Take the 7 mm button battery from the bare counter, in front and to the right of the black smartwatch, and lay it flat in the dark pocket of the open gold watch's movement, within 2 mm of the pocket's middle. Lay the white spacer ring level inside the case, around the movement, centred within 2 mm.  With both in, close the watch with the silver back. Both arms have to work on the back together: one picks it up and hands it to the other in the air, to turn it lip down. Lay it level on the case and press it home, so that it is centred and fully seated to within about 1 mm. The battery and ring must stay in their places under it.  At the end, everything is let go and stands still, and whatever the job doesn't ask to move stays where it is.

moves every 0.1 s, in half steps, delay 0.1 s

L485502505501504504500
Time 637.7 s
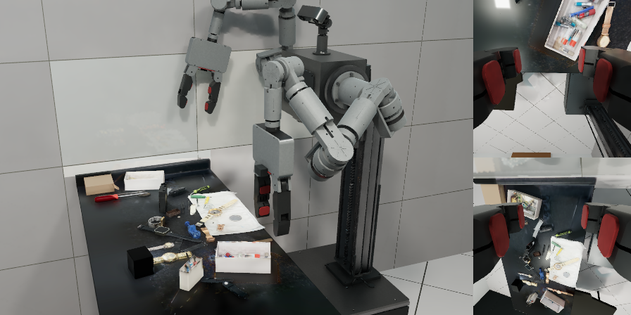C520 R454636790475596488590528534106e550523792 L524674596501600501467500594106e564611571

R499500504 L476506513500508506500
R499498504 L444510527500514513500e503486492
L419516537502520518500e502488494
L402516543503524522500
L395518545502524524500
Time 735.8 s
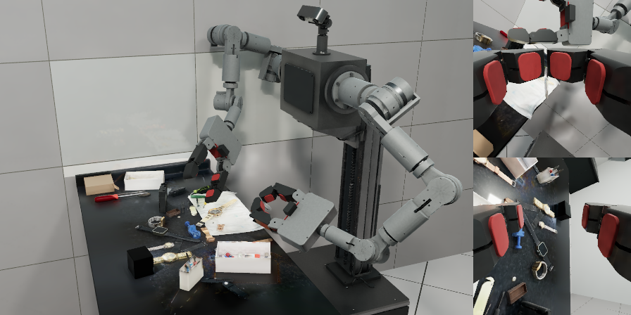C520 R466675665468544416443420480106e492561774 L517683660435496576565445553001e640640576

R533494510471524481500e454600498 L495496483524496475500
R540494512471520479500e447616511 L497496486524498475500
R542494513470520477500 L497496486521498476500
R541494515469518478500 L495498483521496476500
R544498520470518477500e489634507 L495498483524496475500
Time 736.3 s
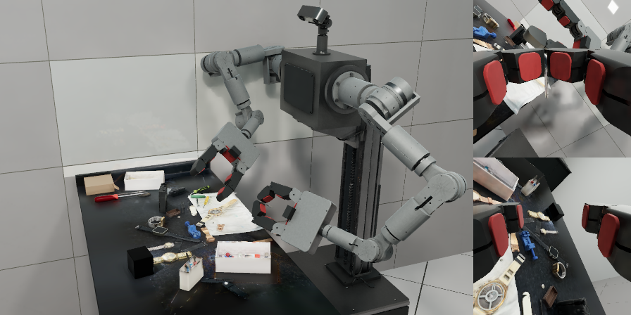C520 R475674668457528414428432514106e484587773 L515683655432496573548422540001e639637573

R542496524468518476500e495642520 L497498486524496475500
R535502532468518476500 L497496486522498474500e490476480
R536504536470518477500 L497496486522498474500e488474479
R535506538470518477500 L495498483524496475500
R533508544470518477500e544622531 L495498485524496475500
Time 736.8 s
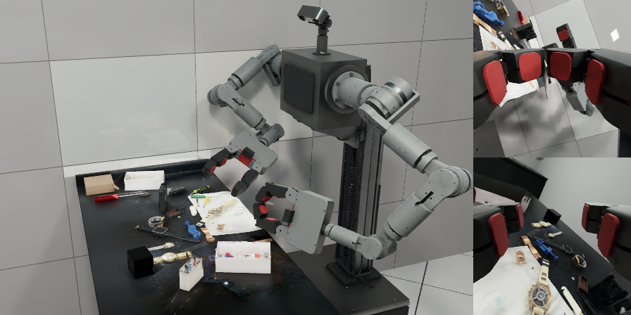C520 R486673675447513416421457543106e488620774 L514682651429497570525406522001e638631569

R531512549470518477500e549620541 L497498486524498475500
R534518555470516477500 L486498497518498479500
R531518556469518478500 L475496510514498484500
R525518549473516480500 L457498531510498491500
R522520544478512484500e550566543 L443500547504498495500
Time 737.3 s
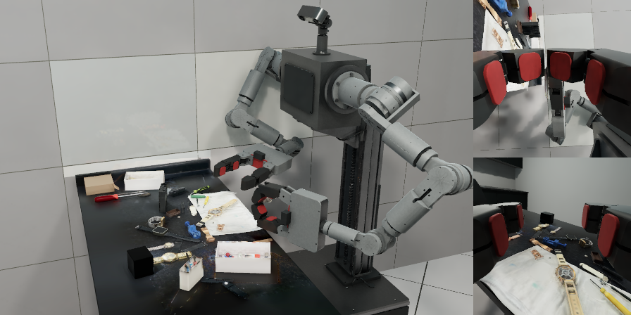C520 R494677689435503424424489564106e502647781 L510682651427499568506400505001e635630567

R515514531487508489500e531550543 L435498557
R508510520492504493500 L434498561
R503504510 L434498561
L432496560
L432496560
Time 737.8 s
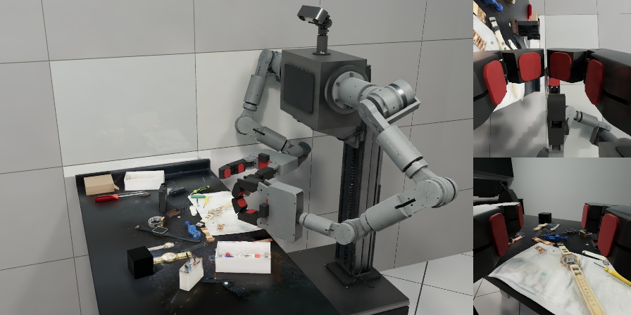C520 R497679694432500427427501568106e509656788 L493682666426500567504400504001e629642572

Re501512520 L434498559
Re503514522 L443498552
L453498543e457528521
L469496527e470516513
L481496517
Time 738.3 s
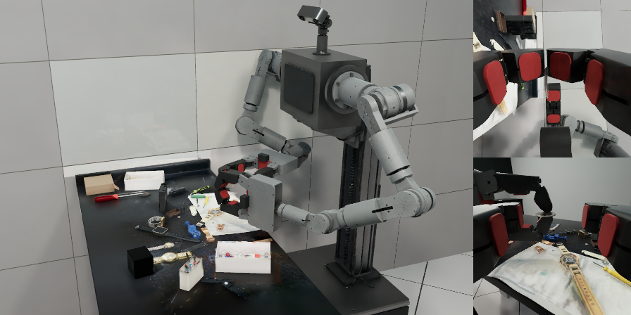C520 R497679694432500427427501568106e509657790 L479680680426499568505400503001e618652579

L491498507
Re503510514
Re502508513
hold
hold
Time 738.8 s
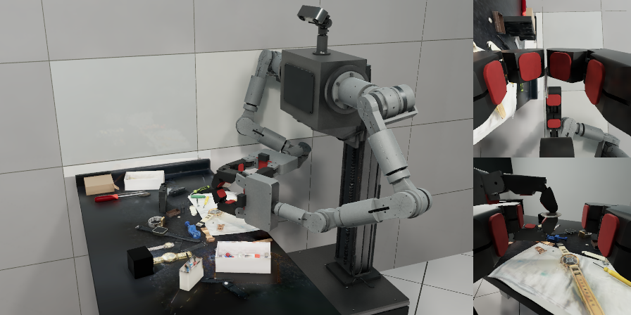C520 R497679694432500427427501568106e509658791 L476680681426499567505400504001e616653580

hold
R497500497
R496498492
R492498487
R487498483
R482498479
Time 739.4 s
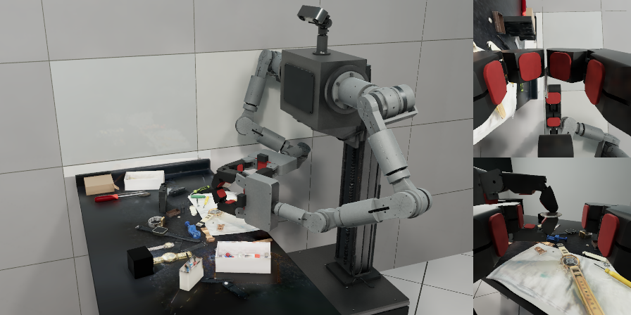C520 R495679693432500427427501568106e508658791 L476680681426499567505400504001e616653580

R481498476e492498506
R483496477e494500506
R483496477
R484498479
R486498485
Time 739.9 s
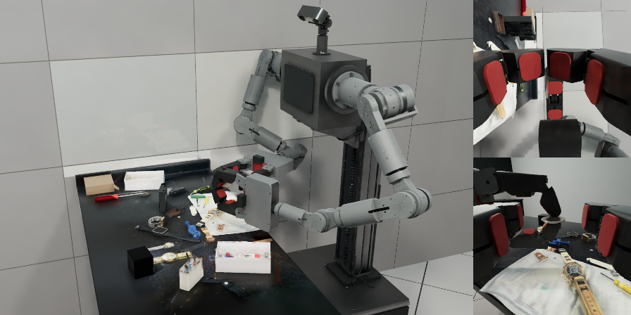C520 R491678686432500427427501568106e506656791 L476680681426499567505400504001e616653580

R491500490
R494498492
R498498495
hold
hold
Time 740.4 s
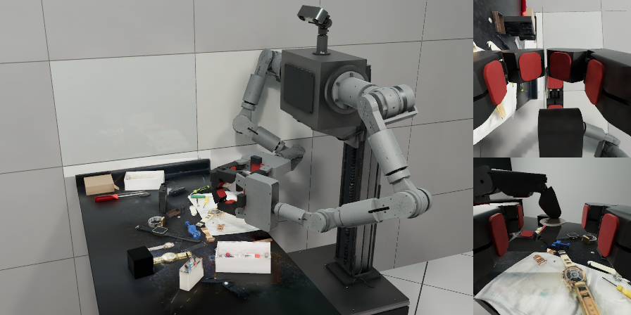C520 R489678684432500427427501568106e504655790 L476680681426499567505400504001e616653580

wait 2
R500498500
R500498500500500500460
R500500500500500500460
R500500500500500500460
R500500500500500500460
R500498500500500500464
R500498500500500500482
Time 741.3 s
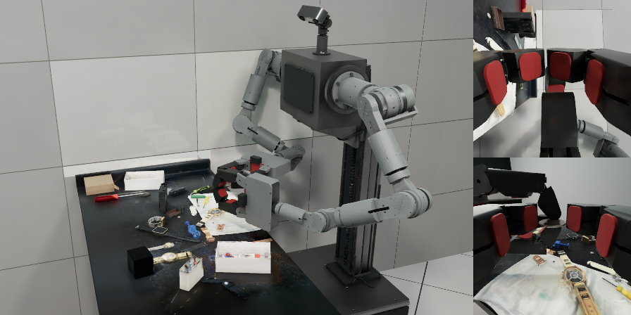C520 R488678684431500427427501569027e504655790 L477680683427499568504400503001e616653580

R500500500500500500488
R500500500500500500488
R500500500500500500488
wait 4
L500500500500500500540
L500500500500500500540
L498500499500500500540
L500500500500500500540
